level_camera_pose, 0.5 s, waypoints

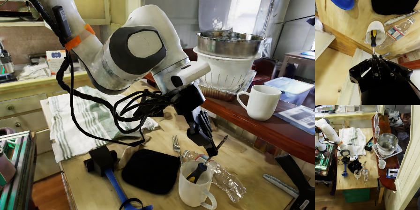R 139 290 338, 49 82 -30, 36 13 92, 6. Camera 467, 2 46 89, 100 -4 0
R535572335549582470536513592006

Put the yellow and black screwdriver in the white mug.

R536578336551581471533513594000
